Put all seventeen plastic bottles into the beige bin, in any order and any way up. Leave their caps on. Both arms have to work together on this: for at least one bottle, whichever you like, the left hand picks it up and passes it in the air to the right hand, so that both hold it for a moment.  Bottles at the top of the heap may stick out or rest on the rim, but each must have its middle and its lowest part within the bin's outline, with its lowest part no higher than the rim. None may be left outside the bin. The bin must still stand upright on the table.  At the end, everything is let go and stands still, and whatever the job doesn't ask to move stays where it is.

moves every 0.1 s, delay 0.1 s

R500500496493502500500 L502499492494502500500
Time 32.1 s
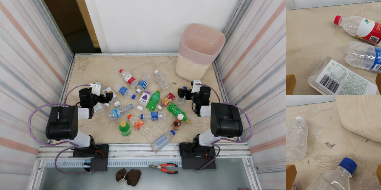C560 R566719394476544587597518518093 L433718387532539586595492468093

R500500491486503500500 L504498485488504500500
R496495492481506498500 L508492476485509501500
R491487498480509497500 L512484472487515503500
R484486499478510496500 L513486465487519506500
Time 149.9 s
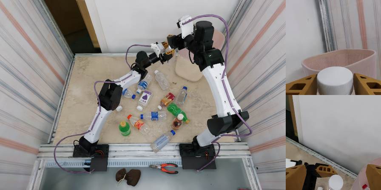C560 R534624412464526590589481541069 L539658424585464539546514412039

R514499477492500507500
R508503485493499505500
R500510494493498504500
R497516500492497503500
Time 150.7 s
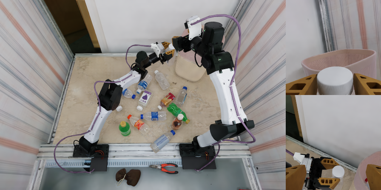C560 R538621404462528588590489542069 L539658424585464539546514412039

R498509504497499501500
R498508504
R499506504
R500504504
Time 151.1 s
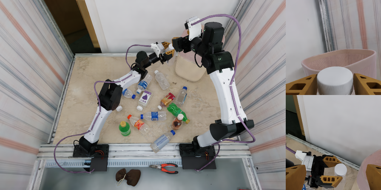C560 R538622404461530587590491543069 L539658424585464539546514412039

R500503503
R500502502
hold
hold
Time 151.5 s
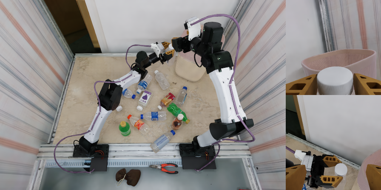C560 R538623404461530587590491543069 L539658424585464539546514412039

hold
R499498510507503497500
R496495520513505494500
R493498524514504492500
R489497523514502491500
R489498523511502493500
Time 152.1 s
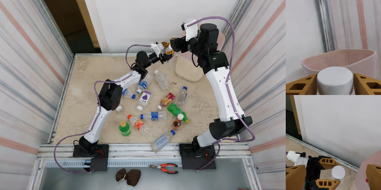C560 R536626409463528589590486541069 L539658424585464539546514412039

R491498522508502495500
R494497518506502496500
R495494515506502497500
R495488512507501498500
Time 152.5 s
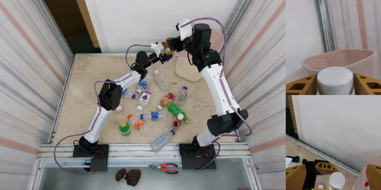C560 R534631415465529589589482541069 L539658424585464539546514412039

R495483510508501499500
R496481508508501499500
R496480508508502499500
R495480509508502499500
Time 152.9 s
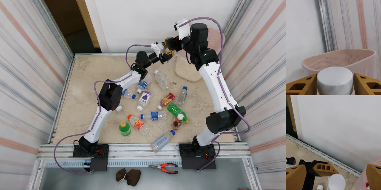C560 R533633417465530589589482541069 L539658424585464539546514412039

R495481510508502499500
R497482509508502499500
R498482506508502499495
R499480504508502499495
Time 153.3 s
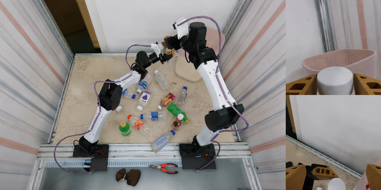C560 R532633420465530589589481541067 L539658424585464539546514412039

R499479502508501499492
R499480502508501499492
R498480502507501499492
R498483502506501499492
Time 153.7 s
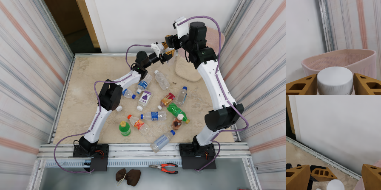C560 R532631420466528590589480540057 L539658424585464539546514412039

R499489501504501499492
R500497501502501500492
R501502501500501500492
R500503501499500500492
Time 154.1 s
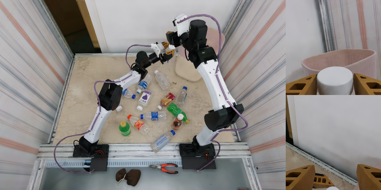C560 R532627420466523591590478538046 L539658424585464539546514412039

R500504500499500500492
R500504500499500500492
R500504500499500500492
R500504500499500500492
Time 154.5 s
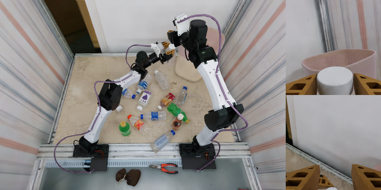C560 R532627421467523592590478538034 L539658424585464539546514412039

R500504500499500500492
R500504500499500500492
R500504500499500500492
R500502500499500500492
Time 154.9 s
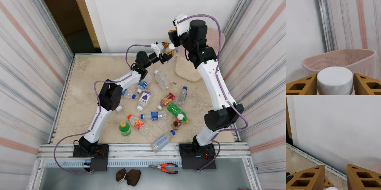C560 R532628421467523591590478538020 L539658424585464539546514412039

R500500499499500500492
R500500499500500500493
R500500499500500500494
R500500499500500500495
